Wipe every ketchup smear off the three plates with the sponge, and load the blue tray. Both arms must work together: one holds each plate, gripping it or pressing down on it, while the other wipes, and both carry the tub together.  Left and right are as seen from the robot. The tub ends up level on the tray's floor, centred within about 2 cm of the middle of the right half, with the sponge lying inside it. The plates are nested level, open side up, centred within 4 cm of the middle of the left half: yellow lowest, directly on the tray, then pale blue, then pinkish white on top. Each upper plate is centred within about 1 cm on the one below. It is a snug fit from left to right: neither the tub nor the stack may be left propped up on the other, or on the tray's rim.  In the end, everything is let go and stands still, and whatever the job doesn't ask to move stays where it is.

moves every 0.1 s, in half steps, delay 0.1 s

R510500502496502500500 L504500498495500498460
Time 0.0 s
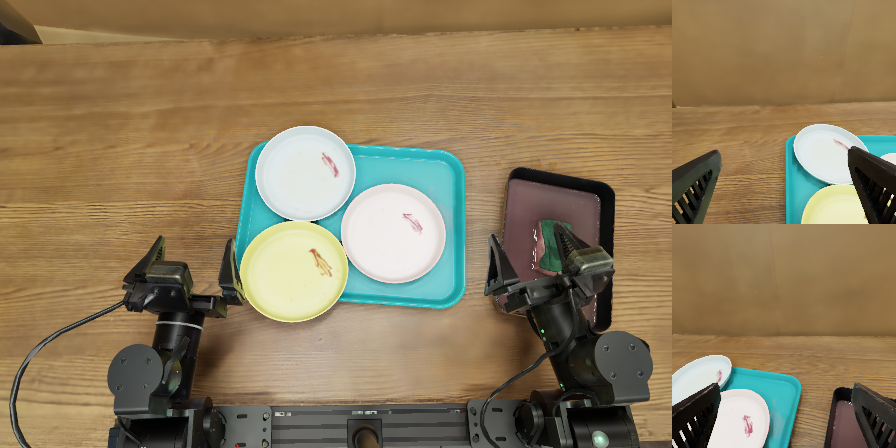C571 R565649300476503597597509523090 L454650296506504600600497494090

R518502505490504498500 L509500496491502495460
R530512507476506496500 L509504491479498490460
R536514509468504494500 L507494488475492486476
R548516512457504490500 L503494483464486477487
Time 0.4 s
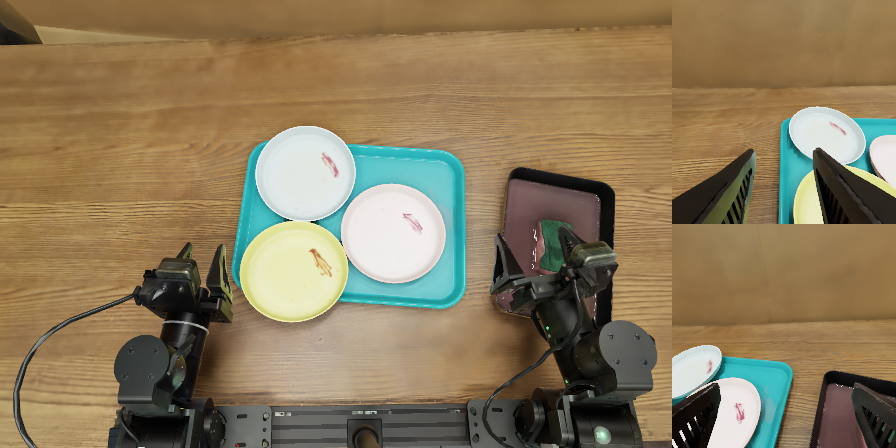C571 R569654301481515597598512517090 L456656295508518598600494493034

R555526513449500487500 L499502480455480473500
R562532517441498484500 L497508479447476468500
R566534521440496483500 L501510479445474465500
R575538526439496481500 L499514480443470461500
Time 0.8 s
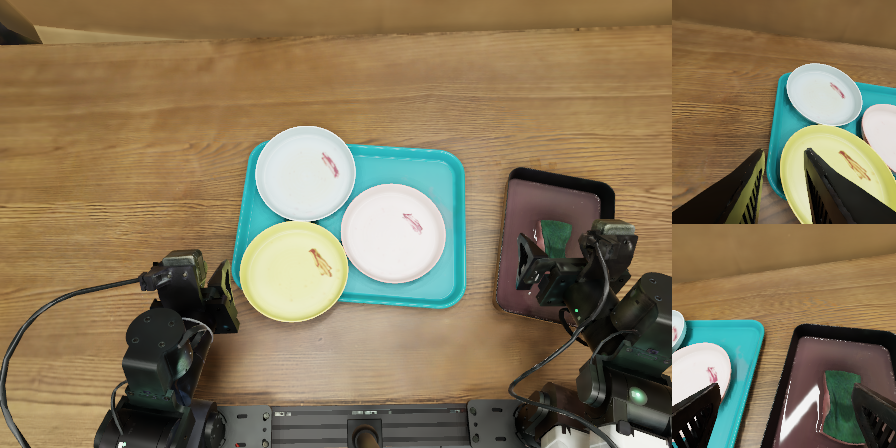C571 R581664302489551585599515504090 L458663291506551586598483504027

R586542529440498478500 L499518480443468461500
R570542528446496475500 L509522482442470459500
R553538527449494474500 L519524484443474457500
R539526521459498476500 L525524488443478457500
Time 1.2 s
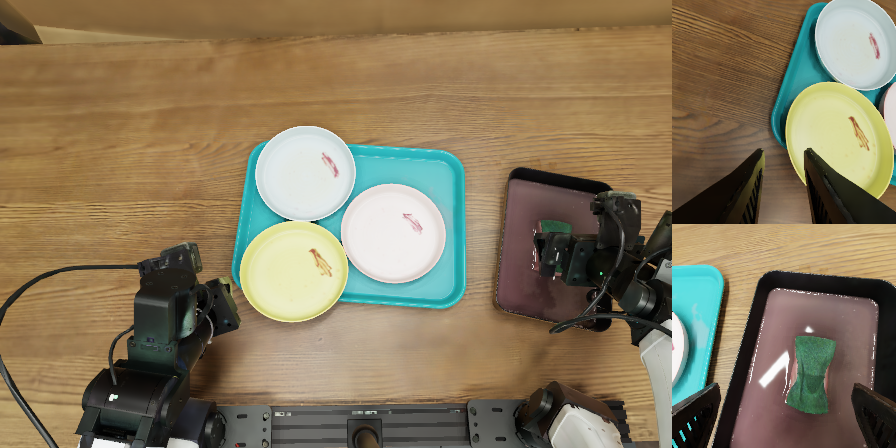C571 R591675304490581557599513499090 L457672285504581559593475528027

R532516520466500477500 L530520492442480455500
R525508514478502482500 L529512499448482459500
R522504514486502485500 L528506506455484462500
R520498508495504489500 L524498513466488468500
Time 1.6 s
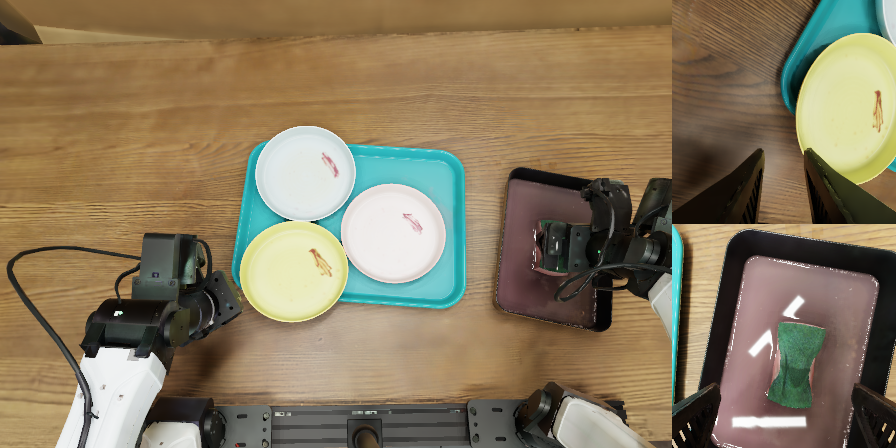C571 R594680305496592540600506498090 L459680280515596524584475549027

R517494507498504492500 L520494517472490471500
R513490509501502493500 L517490516483494479500
R511490508 L516488514492496484500
R509490509 L512486516499496489500
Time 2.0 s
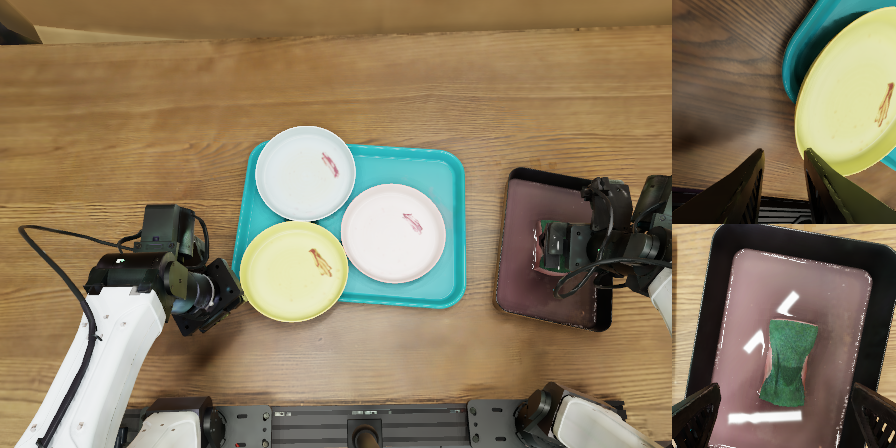C571 R596681304498593538600503497090 L462682280525597506578476557027

R507490510 L508484516503496492500
R507490510 L503484516504496494500
R507490510 L503484516505498496500
R507490510 L503484514505498496500
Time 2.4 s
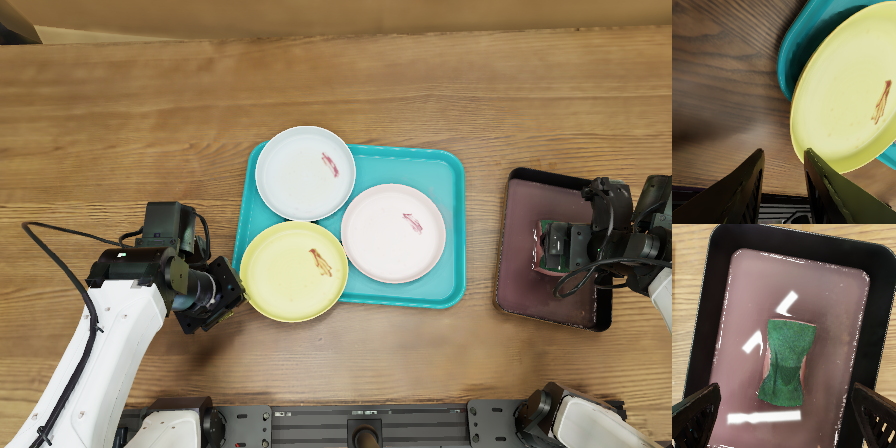C571 R596681305499592538600502497090 L463682281527596505578475558027

R504494507 L503484514505498496500
R502498504 L502488513505498496500
L501494506
hold
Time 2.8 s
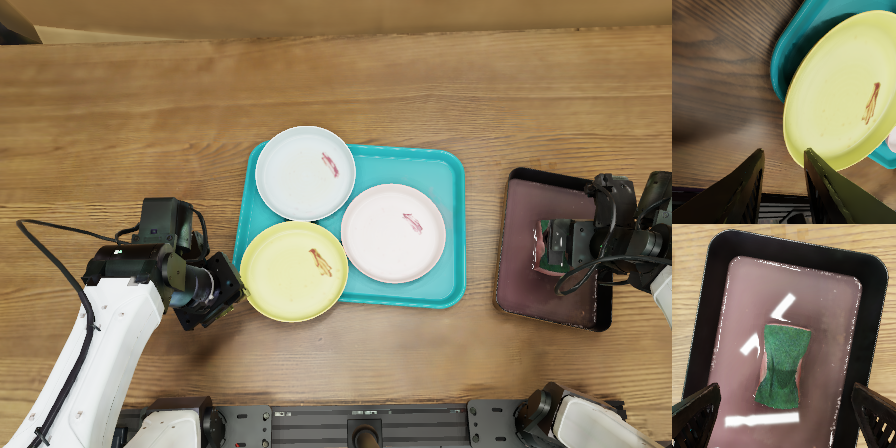C571 R597680306501592539600501497090 L463681282529596506577473558027

hold
hold
R493518495496504502500 L505514496498502501500
R488538490495506503500 L511528490498504501500
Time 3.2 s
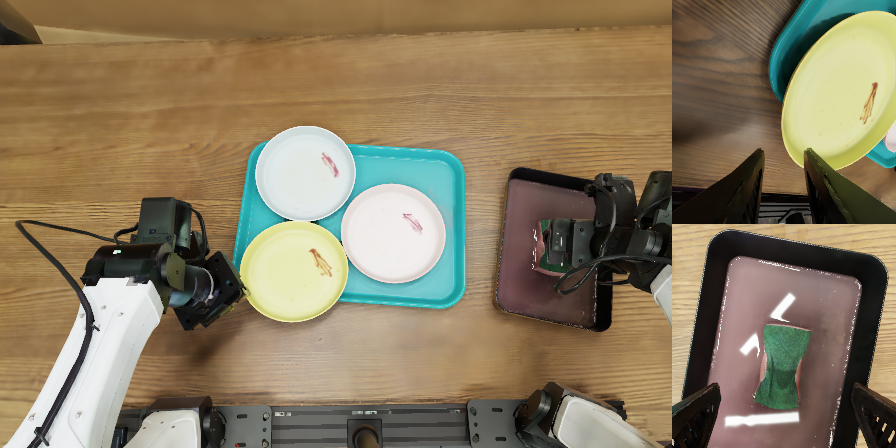C571 R597680306501592539600501497090 L463681282529595506576472558027

R488564493496516502500 L513542489
R489586487495526503500 L514554487
R491588482493528504500 L513556485492500502500
R497576479493526504500 L513552485494500501500
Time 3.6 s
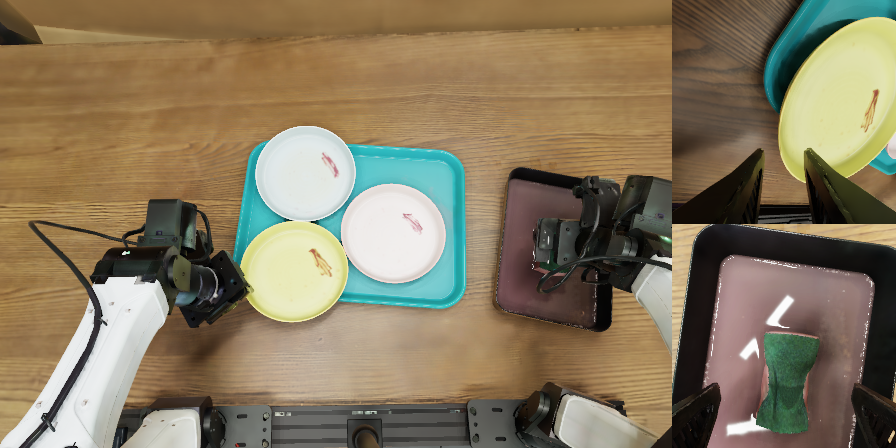C571 R596687308503592540600500491090 L464685284530595509576471558027

R501562484495518503500 L510546484494500501500
R502556486495512503500 L509540482492500502500
R501548488496508502500 L505530484492500502500
R499540489496506502500 L503520487495500503500
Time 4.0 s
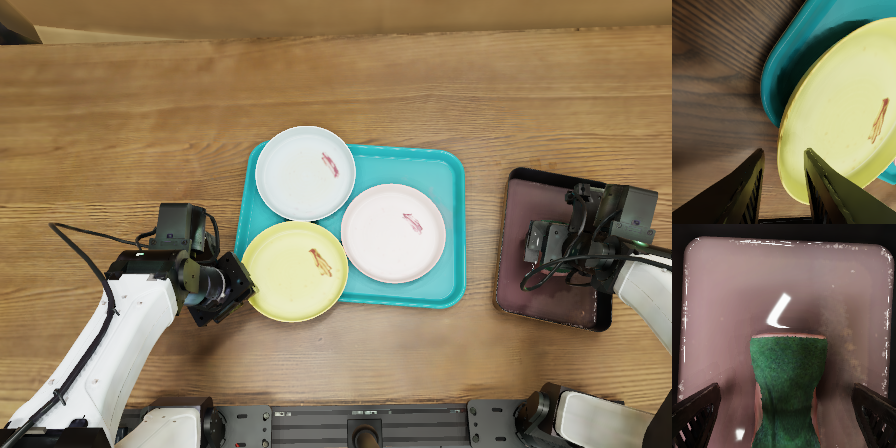C571 R596695309506592539599501483090 L465689285530595509576471558027

R497528486 L502516486
R497522484 L502516486
R497516484 L502516486
R496516482 L502514486
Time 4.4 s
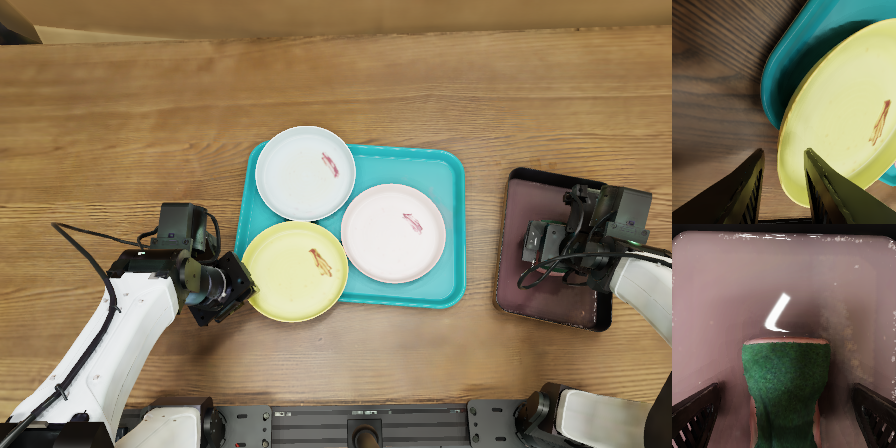C571 R597698309506592539598501482090 L465690285530595509575471559027

R496516482 L502516486
R496516482 L502516486
R496512487 L500514487
R499506494 L499510489
R498504496 L497506495
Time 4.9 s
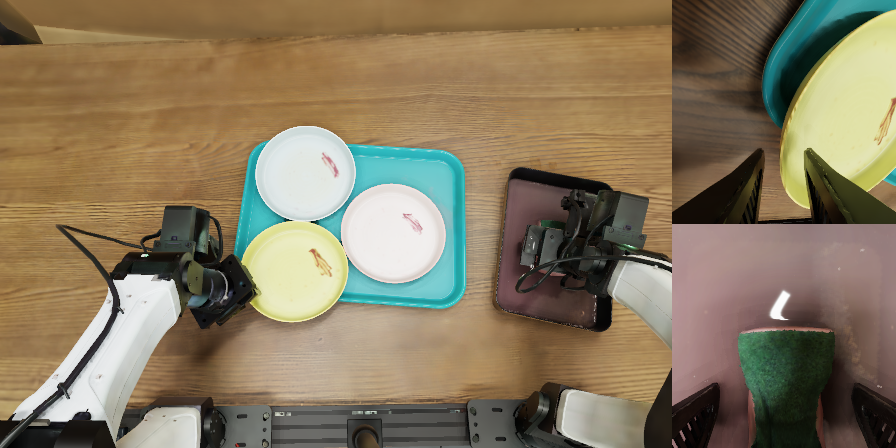C571 R596699308506592538598501481090 L465691284530595508576472559027

R498504496 L498504496
R498504496
R498504496
R498504496
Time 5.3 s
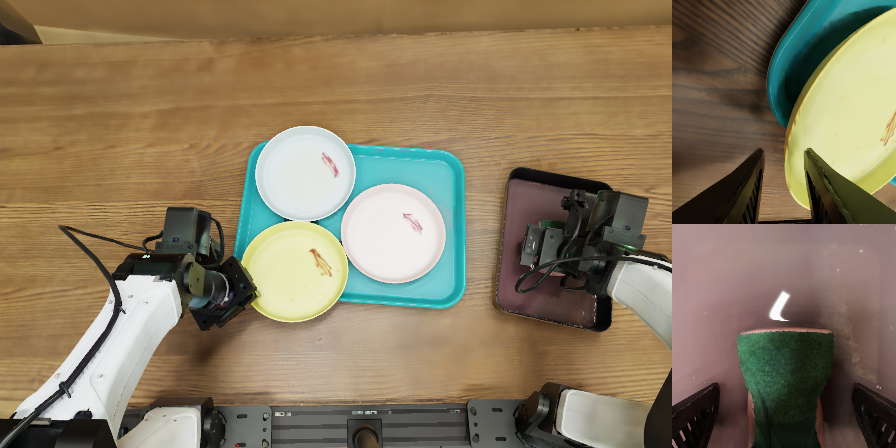C571 R596699308507592538598501481090 L465691283529596507576473559027

R498502496
R498502496
R498502496
R498502496
R498502496
R498502496498500501460 L504498503502500499473
R498502496500500500460 L506498504502502499473
R498502496500498500471 L504498503500500500492
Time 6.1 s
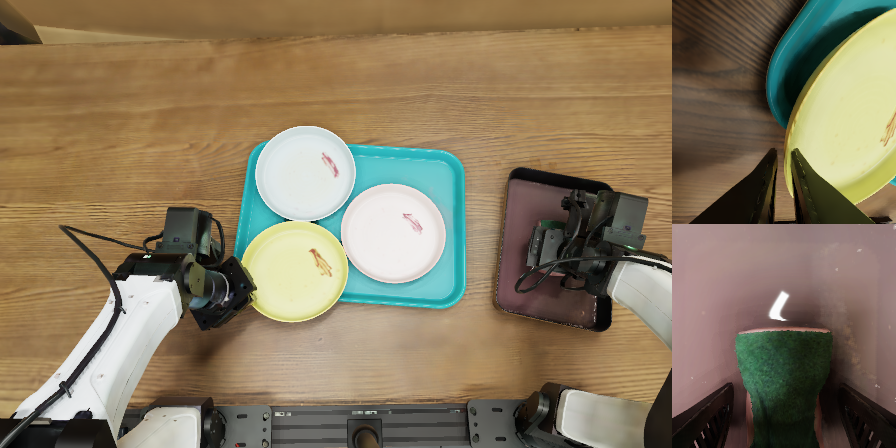C571 R597699307507592538598500480061 L465691283529596507576473559005

R497502499498498501489 L500500500
R496502497498498501493
R497502499498498501495
R504474512505498497495
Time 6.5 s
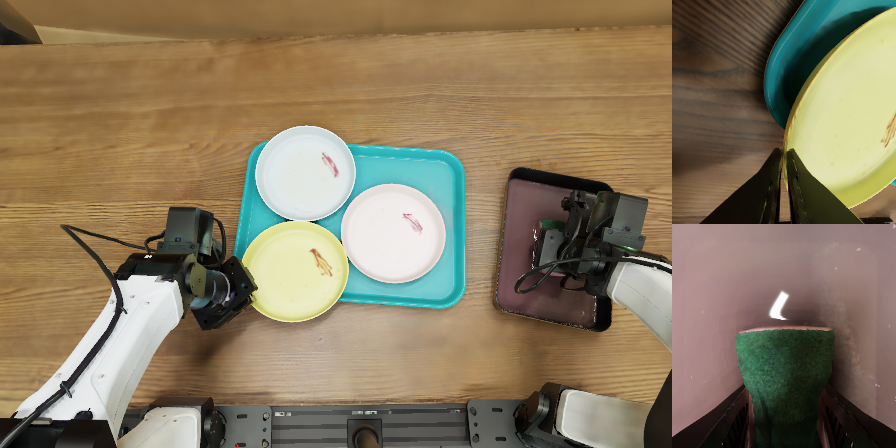C571 R597699307507592538598500480046 L465691284528596507576473559002

R508446525512498496495
R513414522510494497505
R520386526512490496500
R486366540518472496500
R453364541519454497500
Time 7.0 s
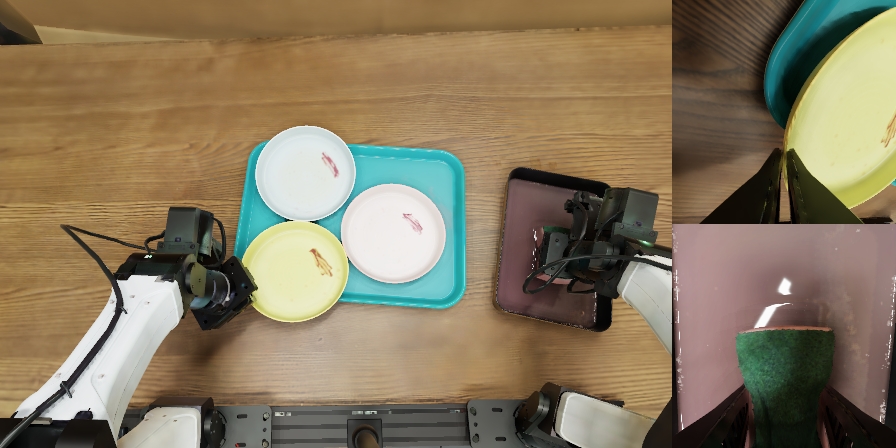C571 R595693303504595531598502483046 L465691284528596507576473559002

R410410524513448500500
R379452513511448504500
R358472505507452505500
R347476502505456506500
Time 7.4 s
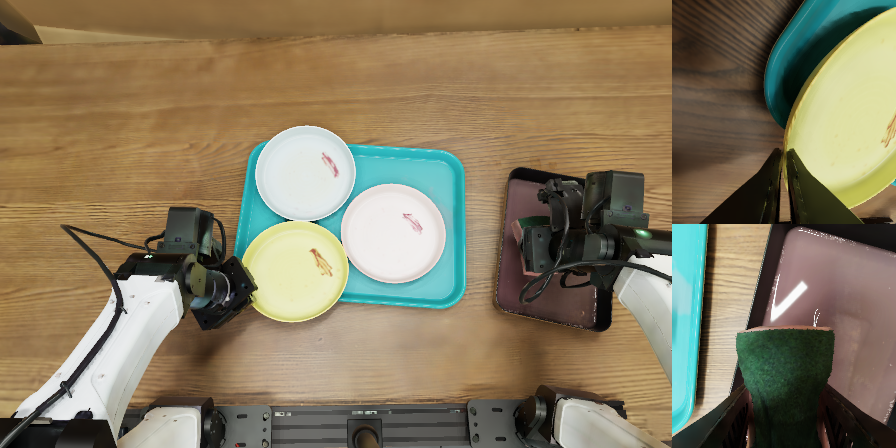C571 R580684303494595531599503510046 L465692284528596507576473559002

R341476503505458506500
R340476505504462509500
R339476508504464509500
R335472514505466511500
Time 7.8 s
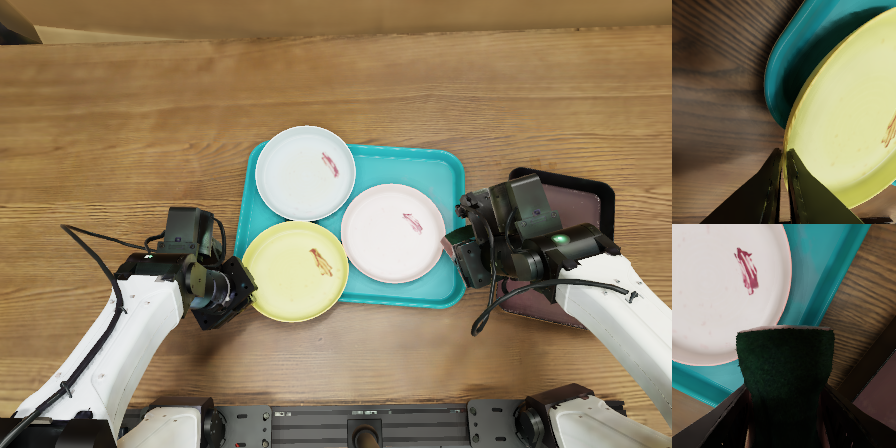C571 R552685299483596523592507540046 L465692284528596507576473559002

R332468516508466512500
R327468516509464513500
R325468515507462514500
R321468512507462514500
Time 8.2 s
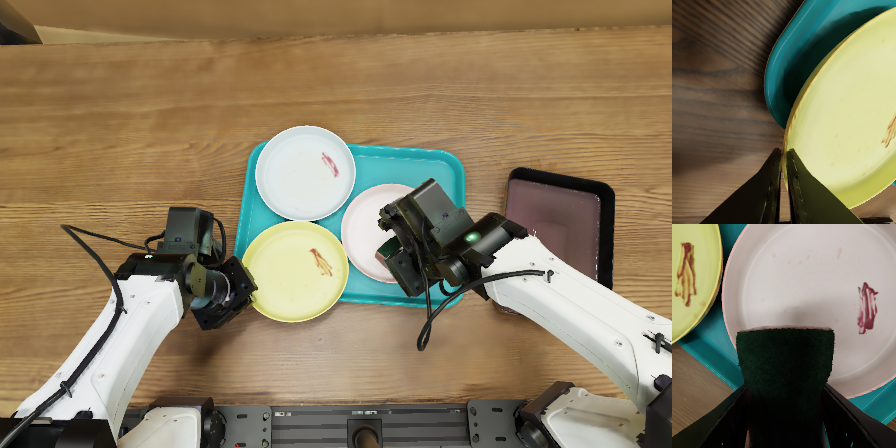C571 R526686296477596514579510561046 L465692284528596507576473559002

R330468512505464515500
R342468509503466516500
R368468509503472516500
R390468507504474513500
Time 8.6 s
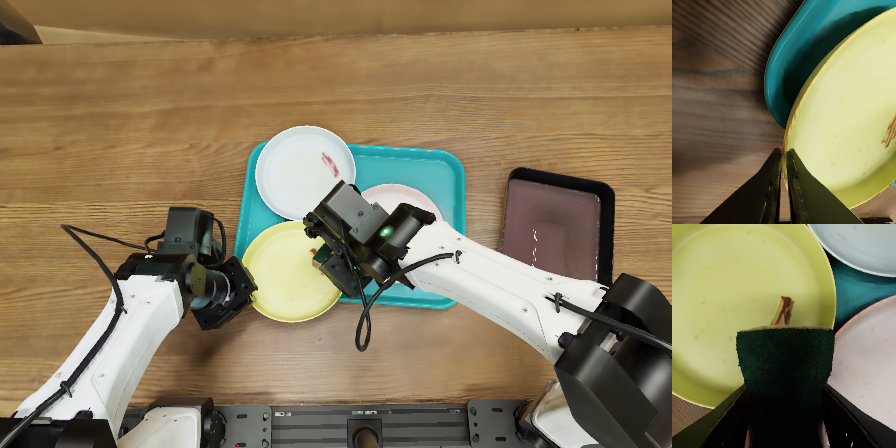C571 R501686295472596508565513575046 L465692283528596507576473559002

R419468507504480513500
R435468512506484513500
R455468513505490511500
R465468515507492510500
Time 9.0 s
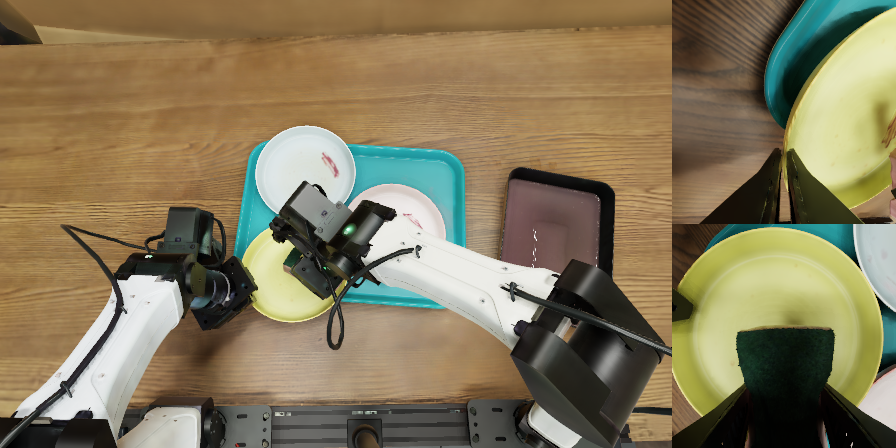C571 R492686294469595504558515580046 L465692283528596507576473559002

R473470513507494510500
R473468513507494510500
R473470513507494510500
R474470515507494510500
R479474512506496508500
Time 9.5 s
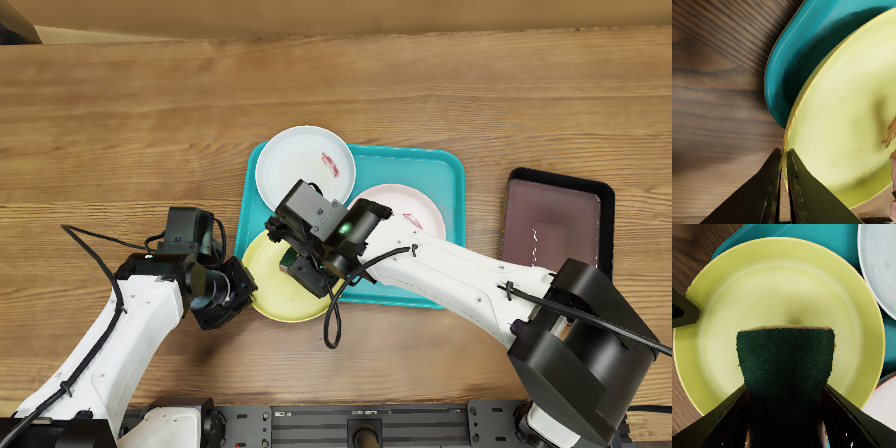C571 R490685294468595504556515581046 L465692283528596507576473559002

R486482507503498505500
R493490504
R495494503
hold
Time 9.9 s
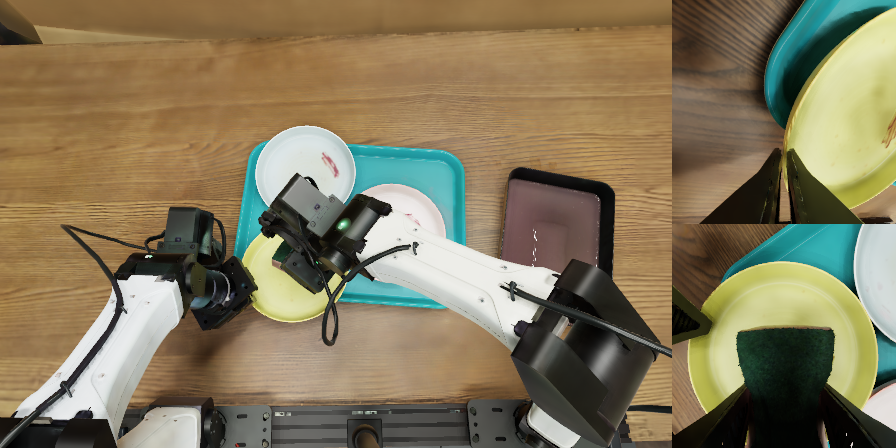C571 R488683296465594505555516582046 L465692283528596507576473559002

hold
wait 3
R499510498
R497520495502500499500
R496542488504500498500
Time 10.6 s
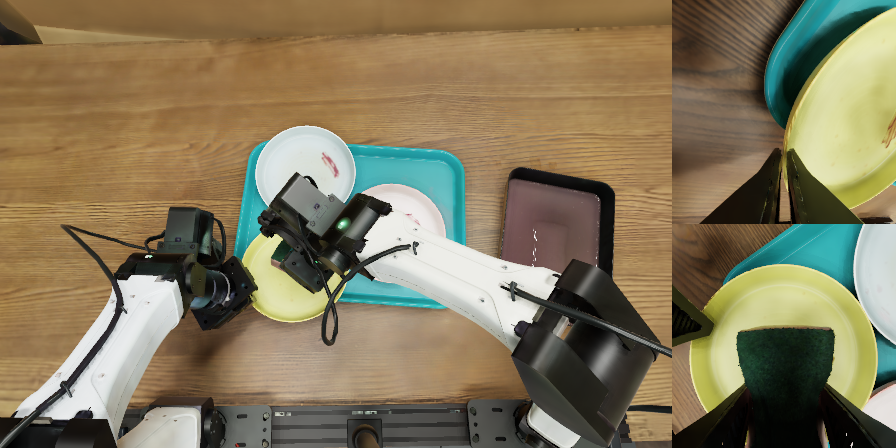C571 R487682296465593506554516582046 L465692283528596507576473559002

R498566483505502496500
R515582477499504489500
R525584479496504488500
R530574483497506490500
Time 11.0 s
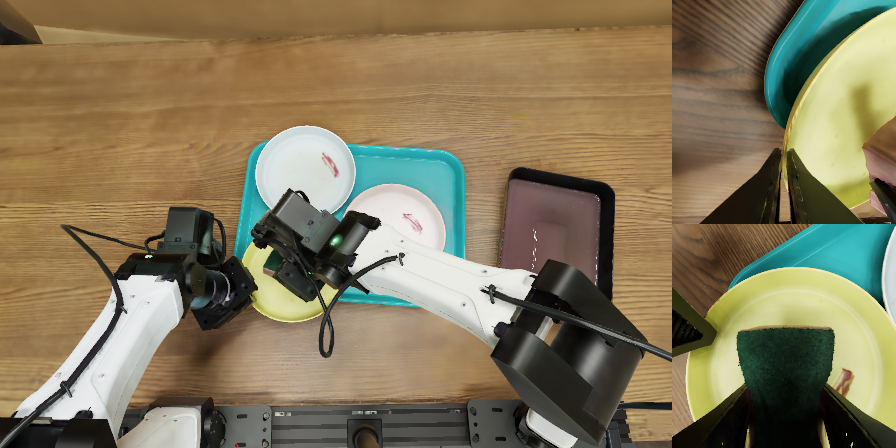C571 R484689294462592507551515584046 L465692283528596507576473559002

R529568486498506492500
R529554499498506492500
R528542515498506492500
R526534530498506492500
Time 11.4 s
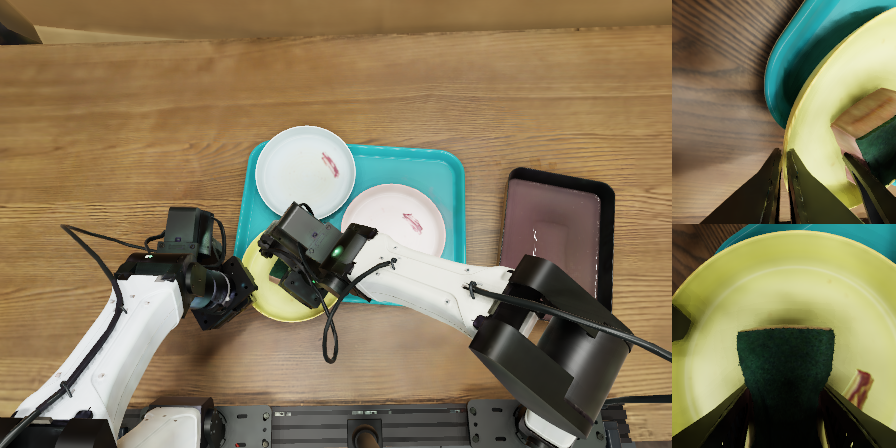C571 R485695292462592507552515584046 L465692283528596507576473559002

R524534540498506492500
R517534548498506492500
R512534547498504492500
R498532532498504492500
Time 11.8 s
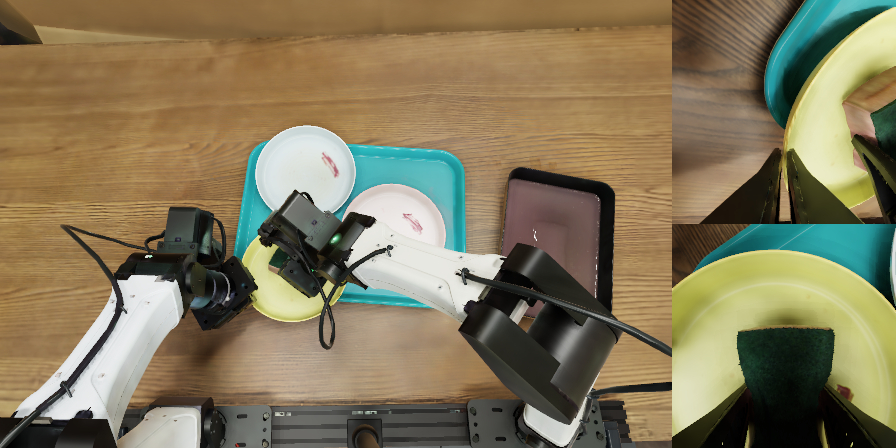C571 R484696298462592508553515584046 L466692284529596507576473559002

R489530519498502492500
R512528507498502492500
R538526501498504492500
R549524482497504490500
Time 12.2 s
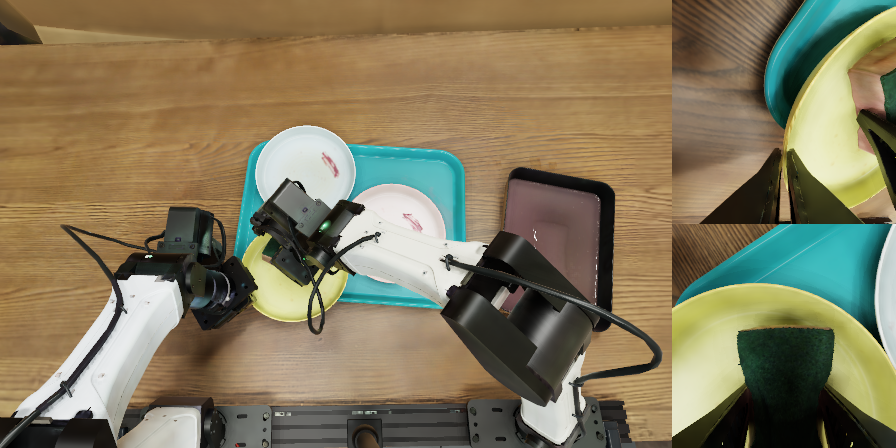C571 R481697302462592508553514584046 L466692284529596507576473559002

R555522466496504491500
R553522454495504489500
R545520451496504491500
R533520448496504491500
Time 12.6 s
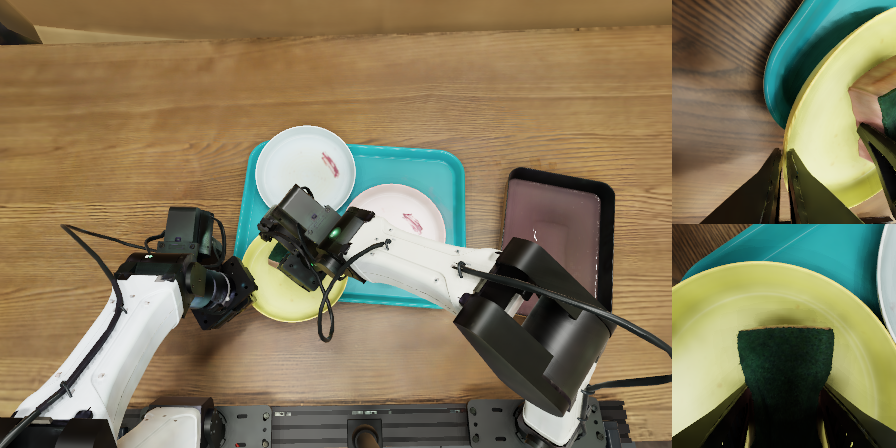C571 R484696299462592509552514584046 L466692284529596507576473558002

R525518443496504491500
R526522467496504491500
R529526490494504492500
R530528512494504492500
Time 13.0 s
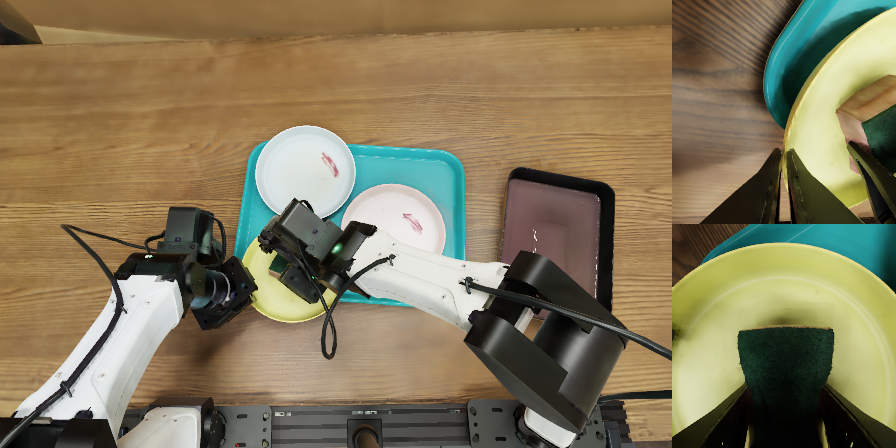C571 R485696295462592509552513584046 L466692284529596507577473558002

R528530524494506492500
R519530533496504491500
R512532543496504491500
R498530532496504493500
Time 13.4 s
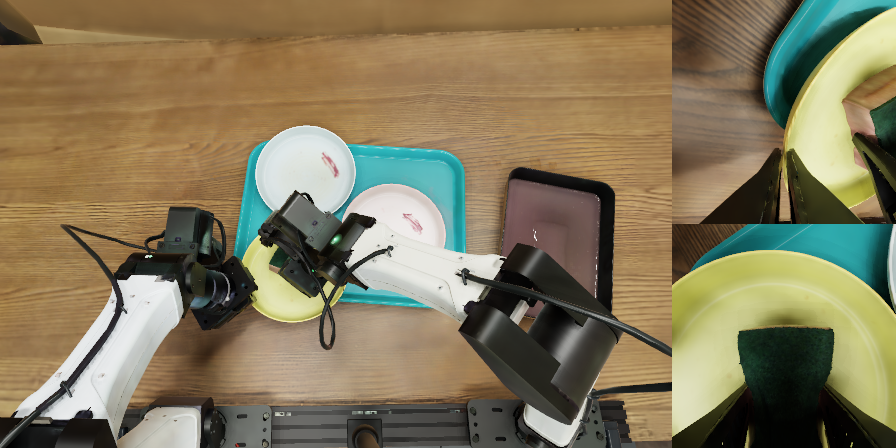C571 R484696298463592508553514584046 L466691284529596507576473558002

R487528520496502493500
R512526505496502493500
R538526499496504493500
R548524481496504493500
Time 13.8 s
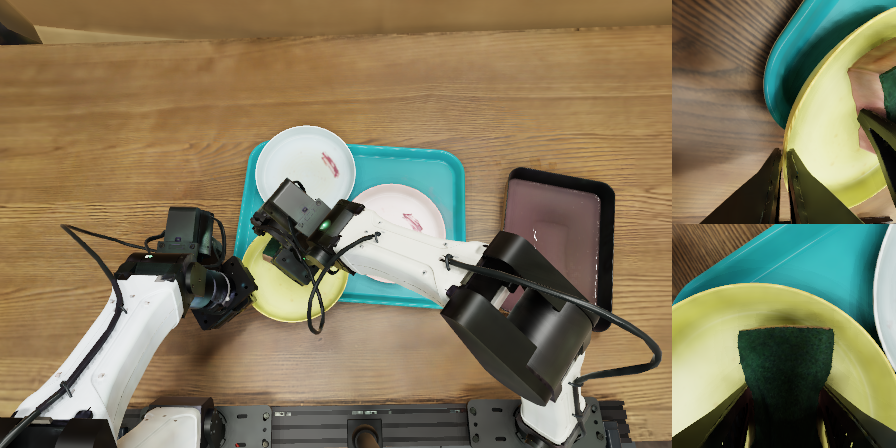C571 R481697302463592509553514584046 L466691284529596507576473559002

R552522465496502493500
R550520453495502489500
R545520451495504489500
R532520447496504491500
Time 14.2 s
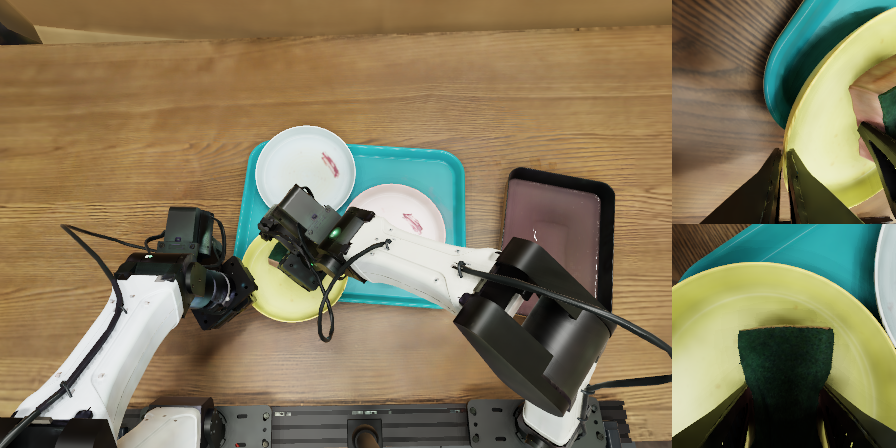C571 R484696300462592509553513584046 L466691284529596507576473558002

R525518441496504491500
R516488470496506493500
R508458498498508496500
R499428512502506499500
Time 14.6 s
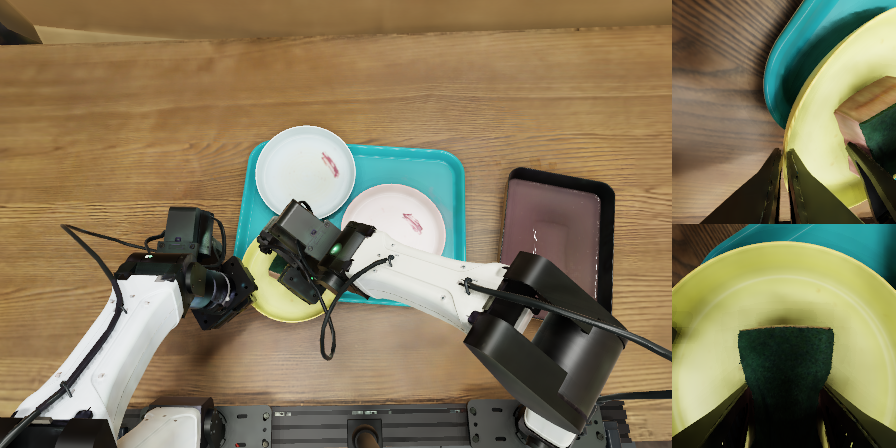C571 R485695294464593508553513584046 L466691284529596507576473558002

R482400518508504503500
R488402557515506504500
R500416591520510504500
R517442630525510501500
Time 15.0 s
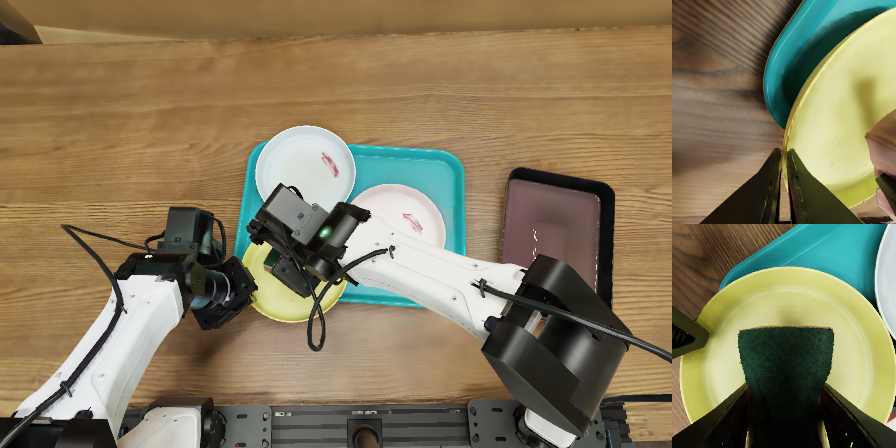C571 R483685297466594508553512584046 L466691283529596507576473558002

R534468659530510498500
R537502662529506495500
R538526651524502490500
R529530626521500492500
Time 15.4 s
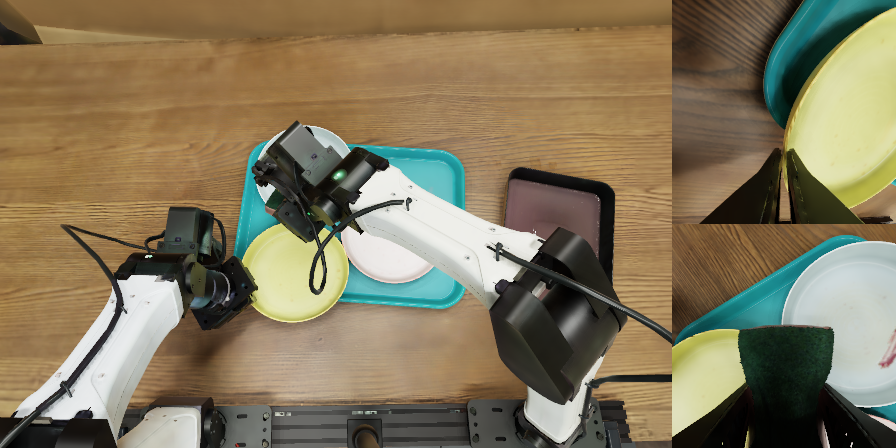C571 R485679320464591521557503582046 L466691283529596507576473558002

R523526607520500495500
R516512573516498497500
R511504550512498496500
R509500531509500496500
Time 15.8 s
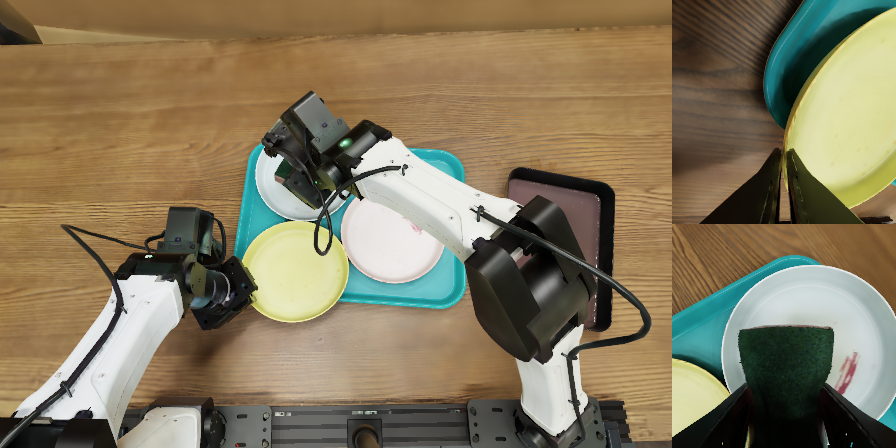C571 R487682334465590527556497583046 L466691283529596507576473559002

R511502523507502496500
R514506520505504497500
R515508517503504496500
R515508517503506496500
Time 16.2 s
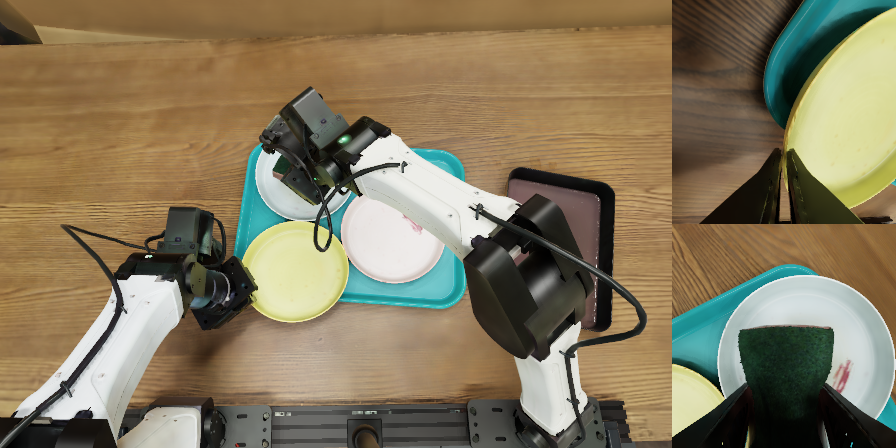C571 R486681335465589529555495584046 L466691283529596507576473559002

R515508517503506496500
R514506515
R510504511
R505502506
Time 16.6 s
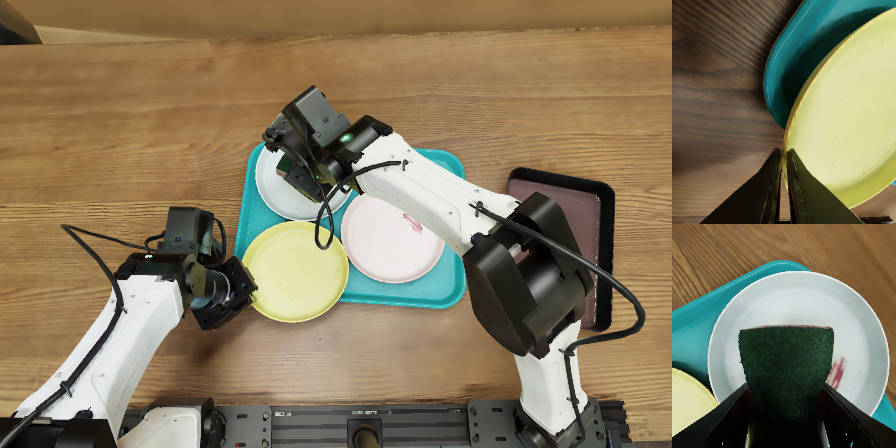C571 R488682337466589530556493582046 L466691283529596507576473559002

hold
hold
hold
L500500500500500500525
L500500500500500500525
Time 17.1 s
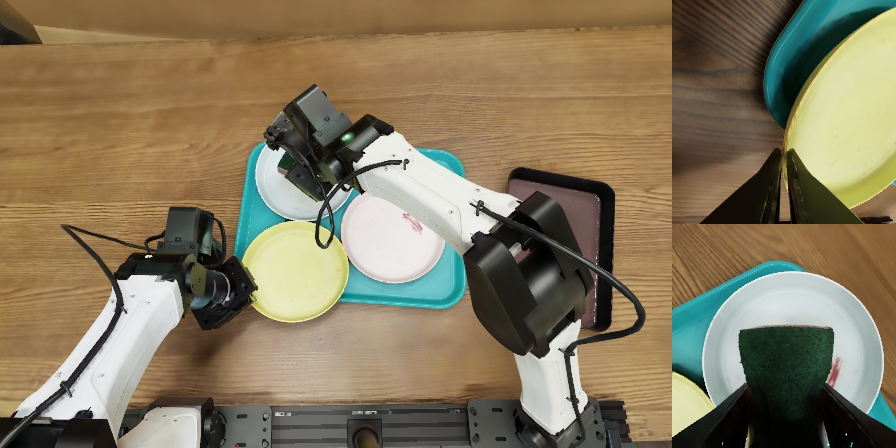C571 R488682337467589531557493582046 L466691283529596507576473559006

L500500500500500500516
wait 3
L495478512506498499500
L489458523511496499500
L489444523512496501500
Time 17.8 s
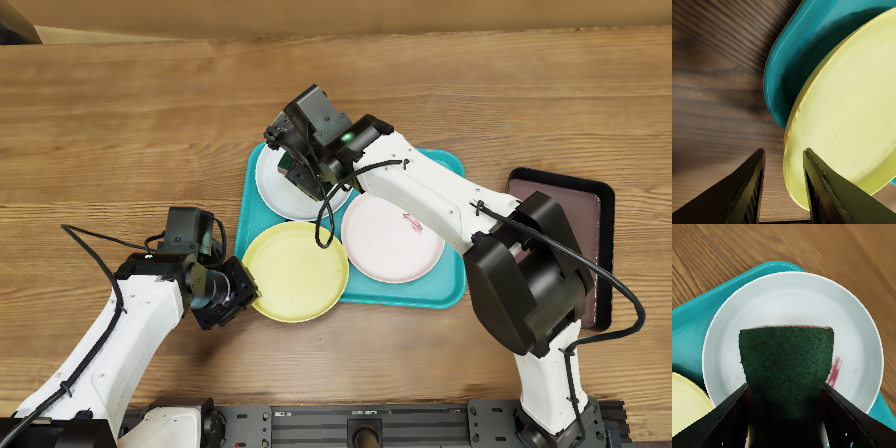C571 R488682338467589531557493582046 L465691283529596507576473559026

L488438521512498501500
L490438512509500500500
L488440508509500500500
L490444529513502498500
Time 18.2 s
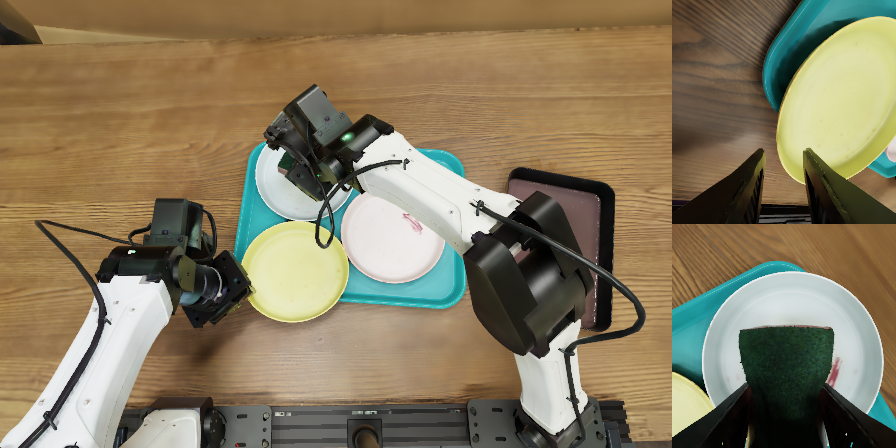C571 R488682338467589531557493582046 L464683283529596508575473560026

L489448550515502499500
L497468580517506498500
L504492598515508499500
L505510624520506499500
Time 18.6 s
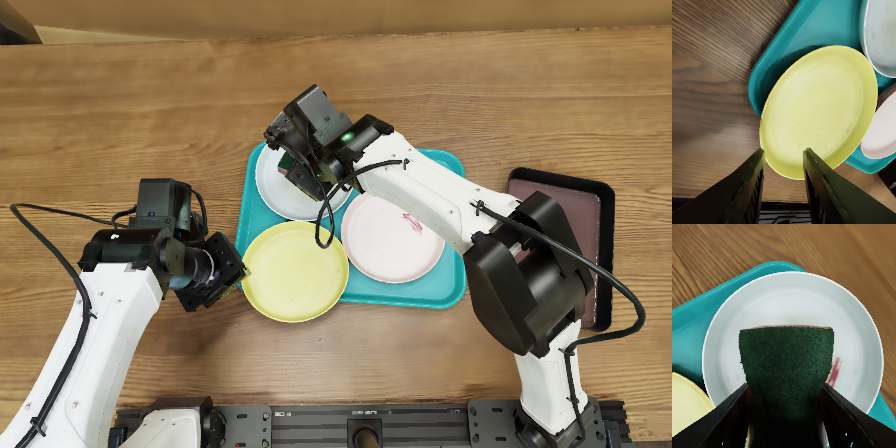C571 R488682338467589531557493582046 L464677292529595513575469558026

L504512639521506498500
L505514633520504499500
L509516623517506498500
L514520596515504499500
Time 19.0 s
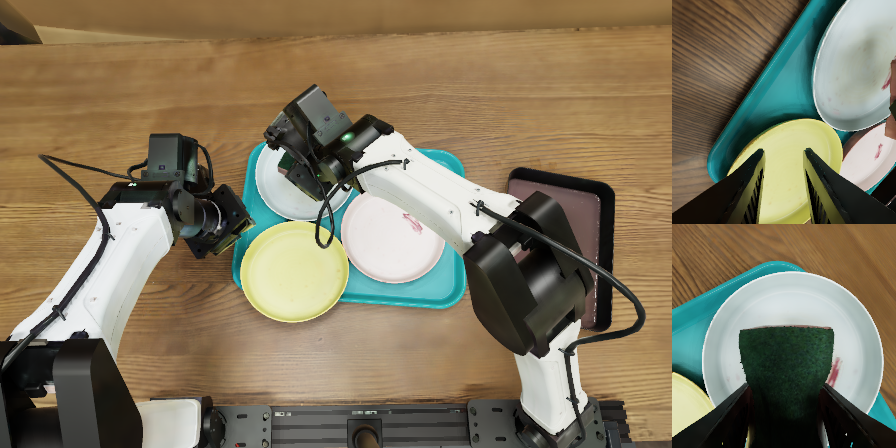C571 R488682338467589531557493582046 L463681314530593523575462554026

L516524577515504499500
L511522546511502499500
L503518530508500498500
L502506517506498499500
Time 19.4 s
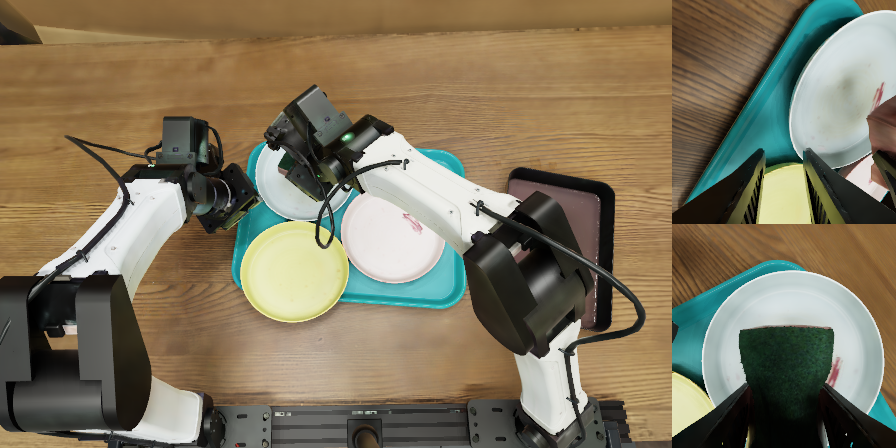C571 R488682337467589531557493582046 L465686325530590530576458550026

L504504507
L502506499
L502508499
L502508499
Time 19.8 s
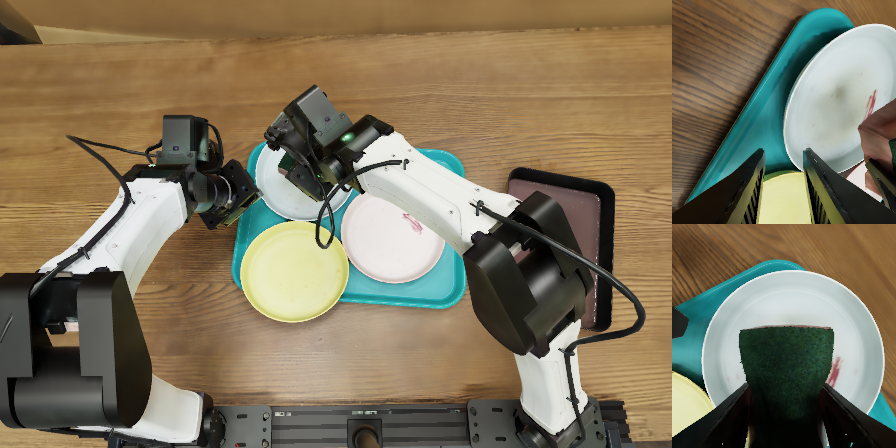C571 R489682337467589531557493582046 L465685327531590532575457550026

L504508498
L503508496
L502508495
L502506495
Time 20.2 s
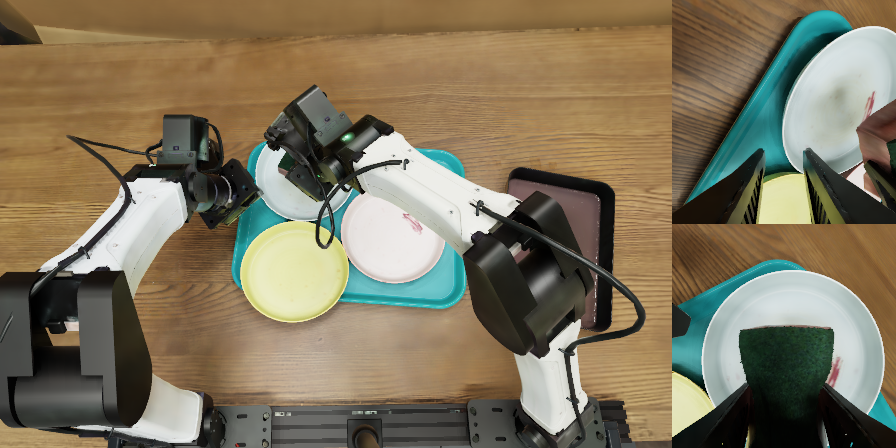C571 R489682337467589531557493582046 L465685327531589533575456550026

L501504497
hold
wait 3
L508508503
L513516505500504500500
